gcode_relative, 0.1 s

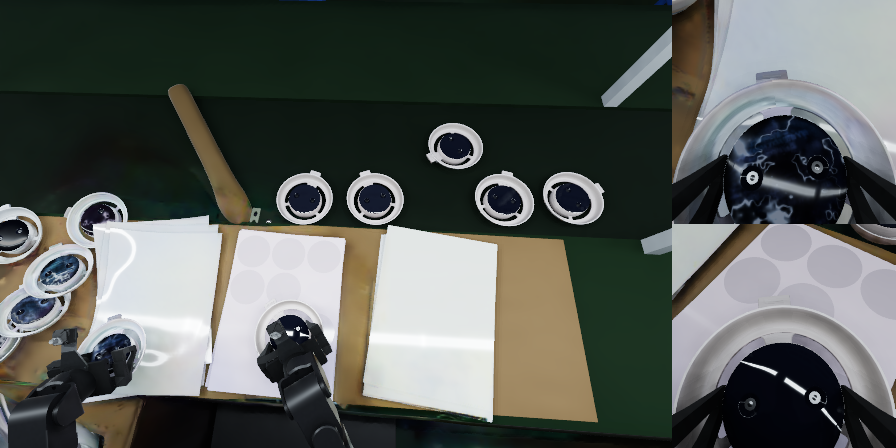R 327 -6 68, 57 35 -74, 55 -84 2, 87. L 267 358 86, 51 10 -85, 22 -98 2, 87. Camera 304 -127 816, 35 5 -93, 6 -100 -3

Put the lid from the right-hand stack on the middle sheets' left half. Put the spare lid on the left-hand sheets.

T1 G91 G1 X-3.4 Y14.2 Z-0.8 A0.3 B0.1 C1.8 S79.7
T2 G91 G1 X3.0 Y-4.5 Z-1.2 A0.1 B0.0 C-0.7 S79.4
